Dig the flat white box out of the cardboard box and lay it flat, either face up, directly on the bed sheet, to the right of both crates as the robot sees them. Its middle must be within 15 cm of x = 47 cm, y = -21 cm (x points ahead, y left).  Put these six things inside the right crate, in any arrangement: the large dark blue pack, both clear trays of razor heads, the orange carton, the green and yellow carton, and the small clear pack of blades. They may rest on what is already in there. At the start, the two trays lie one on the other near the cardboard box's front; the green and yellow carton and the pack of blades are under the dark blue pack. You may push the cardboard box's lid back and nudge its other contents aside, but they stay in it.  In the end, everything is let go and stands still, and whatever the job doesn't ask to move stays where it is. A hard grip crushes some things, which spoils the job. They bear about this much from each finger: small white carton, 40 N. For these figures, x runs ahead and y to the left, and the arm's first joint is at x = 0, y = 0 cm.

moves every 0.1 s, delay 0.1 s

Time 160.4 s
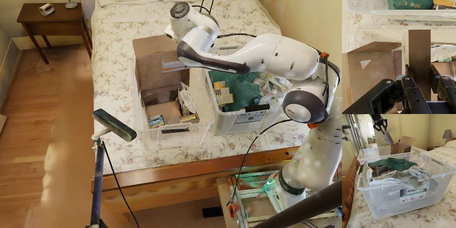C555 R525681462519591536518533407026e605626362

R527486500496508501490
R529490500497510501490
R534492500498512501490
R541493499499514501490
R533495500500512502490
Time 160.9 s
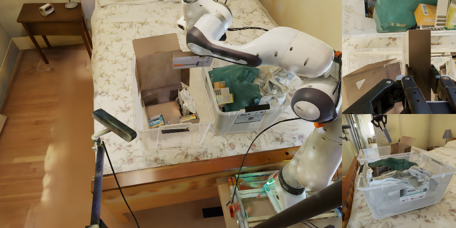C555 R538676460523593528508527404026e611623361

R536496498500513502490
R539497496500514502490
R544497495500516502490
R535498497501513502490
R537497496501514502490
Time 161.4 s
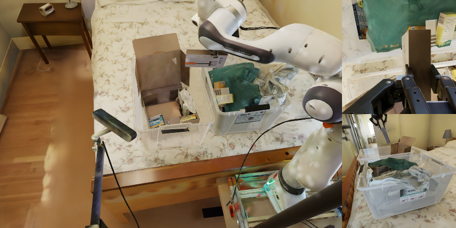C555 R553674458527594522494524403026e618620358

R539497495501515502490
R544497495500516501490
R535498497501513501490
R536497497501514502490
R538497497501515501490
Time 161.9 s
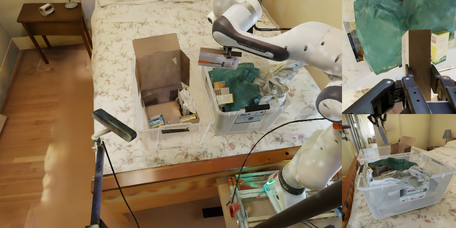C555 R568673455529594515480522404026e625618355

R543497496501516501490
R534497498501514501490
R536496497501514501490
R538496497501515501490
R543496496501516501490
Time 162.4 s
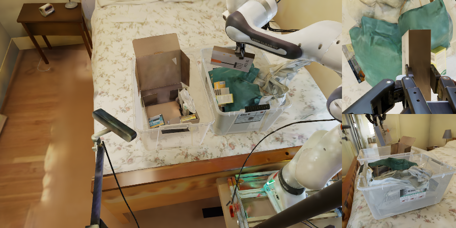C555 R582672453530595508466519408026e631616352

R534496498502514501490
R535496497502514500490
R537497496502515500490
R542497496502516500490
R535497499502514499490
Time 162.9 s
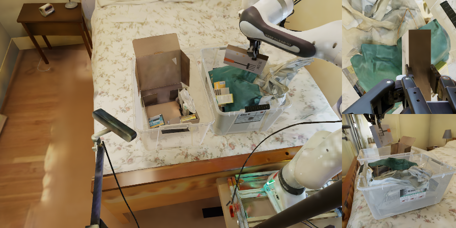C555 R597671450531595502453517413026e637616349

R537497498502514499490
R539497497503515498490
R544497496503516498490
R536497498503513498490
R539497498503513497490
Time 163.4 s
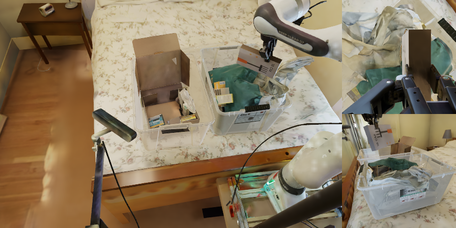C555 R611671447529595495440514421026e643616345

R542498497503514496490
R547499496503516495490
R539498498504513496490
R540498498504513495490
R542499496504514495490
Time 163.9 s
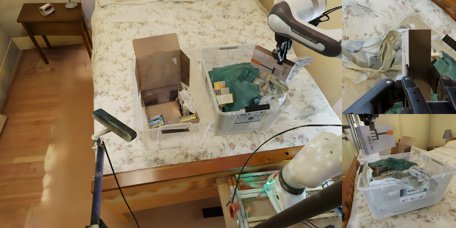C555 R625672443529595489430513429026e648616342

R547500495503515494490
R539499497503513495490
R540499497503513495490
R543499496503514494490
R548499494503515494490
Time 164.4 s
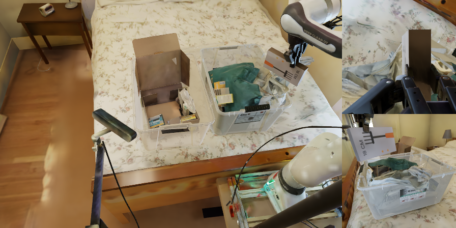C555 R638674440528595483422513439026e651616338

R539499497504512494490
R541499496504513494490
R543500495503513493490
R548501494503515493490
R539500497503512494490
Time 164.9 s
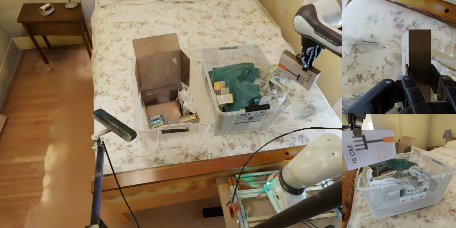C555 R652675436528594479415514449026e654617335

R540504498504512493490
R541507498504512493490
R546512498504512492490
R537509501505510493490
R536515504506509492490
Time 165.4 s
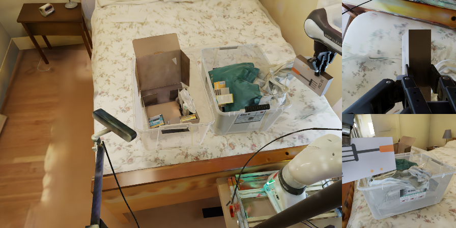C555 R666680431527593474410515460026e657618332

R535520506507508492490
R538526506507508491490
R532521506507507492490
R529524507507505492490
R527528509508504491490
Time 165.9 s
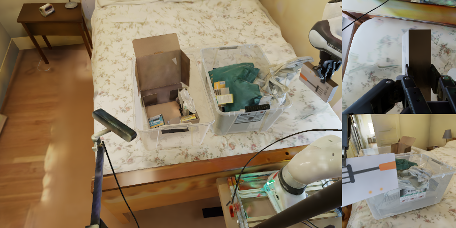C555 R677689430529592473408519466026e658618330

R528533510509503490490
R524526509508503491490
R523527509508503492490
R524529510508502492490
R526534511509502491490
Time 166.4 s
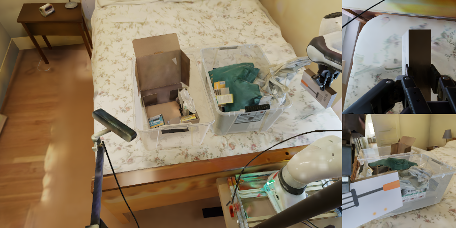C555 R683702430533591477409525468026e659619329

R523526510508502492490
R523528511507501492490
R525529513507501491490
R529534515508501490490
R525526514507501491490
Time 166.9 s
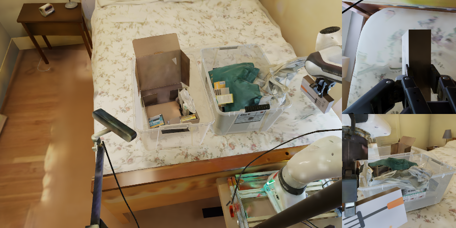C555 R688716431537591482410530469026e659619329

R527526516506500492490
R529527519506500492490
R533531521506499491490
R537534523506498491490
R539535524506498491490
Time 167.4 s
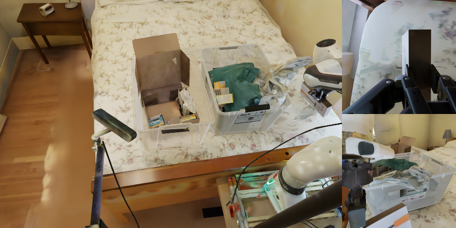C555 R695729433541590487412535468026e658618335

R539533525505497492490
R540532527505497492490
R540530529504496492490
R539528528503495492490
R534519525502495492490
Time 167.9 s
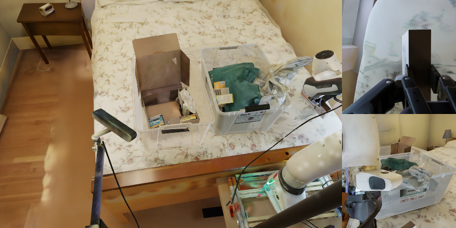C555 R704743439543590493414539467026e652617348

R531515524502496493490
R529511524502496494490
R527510523502496495490
R525508521502497495490
R523507519502497495490
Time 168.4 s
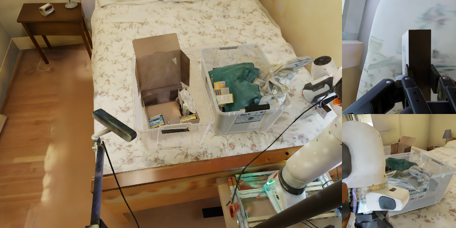C555 R710750443547588496417543464026e646618361

R521506518502497496490
R519505517502497496490
R518504517501498497490
R518504517501498497490
R517503517502498497490
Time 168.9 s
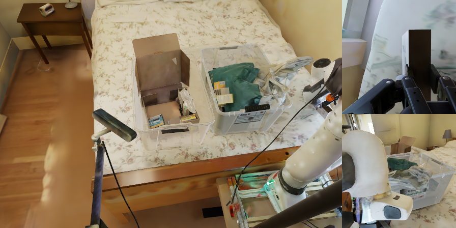C555 R714753444549587497418544463026e644620367

R514502516502498497490
R512501514502498497490
R510499513502498498490
R509498513
R509497513
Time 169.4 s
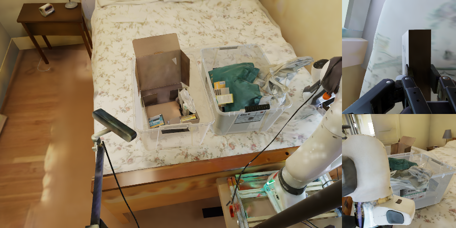C555 R715754445549587498419545462026e643621370

R509497512
R508498510
R506499507
R503500504
R501501502
